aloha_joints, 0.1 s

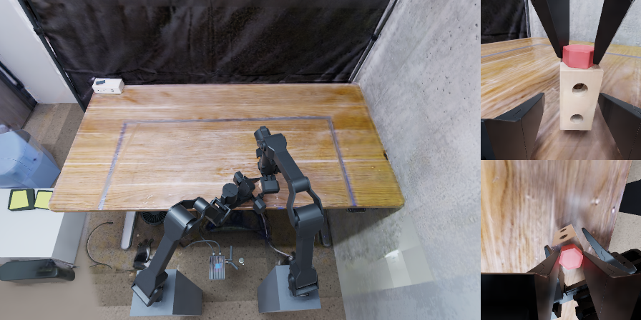R joints 13 116 99 -73 0 100, 380 -157 95, 1 0 -100, -100 -7 -1, 19. L joints -42 134 58 67 16 2, 378 -154 42, 53 -84 -15, -85 -53 0, 54. Camera -82 -25 980, 53 -4 -85, -4 -100 2
[-0.736, 2.333, 1.007, 1.165, 0.272, 0.043, 0.63, 0.233, 2.029, 1.733, -1.267, 0.000, 1.740, 0.23]

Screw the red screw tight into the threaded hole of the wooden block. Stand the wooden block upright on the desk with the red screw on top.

[-0.733, 2.326, 0.995, 1.163, 0.273, 0.042, 0.63, 0.231, 2.022, 1.726, -1.261, -0.006, 1.700, 0.10]
